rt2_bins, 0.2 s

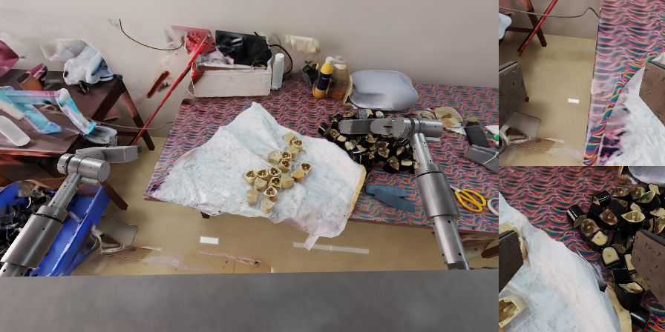R 734 -406 246, 73 -1 -68, 2 -100 3, 78. L 658 437 203, 73 0 -69, 1 -100 2, 78. Base. Camera 87 -3 884, 59 -1 -81, -2 -100 0

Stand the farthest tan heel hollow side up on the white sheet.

0 128 128 128 128 128 128 1 128 128 128 128 128 128 0 136 126 128
